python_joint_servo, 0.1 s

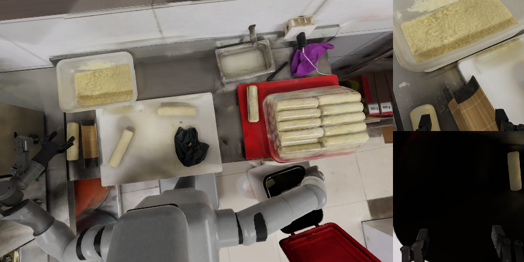R joints 16 66 -115 -33 -5 -41 23, -113 -671 -206, -56 -1 -83, 80 26 -54, 71. L joints 29 42 -58 -117 -19 56 -67, 351 442 173, 74 -31 -60, -36 -93 3, 72. Camera 246 -100 952, 9 -1 -100, -11 -99 0
right.servo_j([0.277, 1.157, -2.004, -0.580, -0.094, -0.718, 0.393])
right.gripper.move(0.071)
left.servo_j([0.506, 0.737, -1.013, -2.044, -0.324, 0.981, -1.174])
left.gripper.move(0.072)

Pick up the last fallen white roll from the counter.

right.gripper.move(0.072)
left.servo_j([0.584, 0.742, -1.041, -2.027, -0.372, 0.953, -1.136])
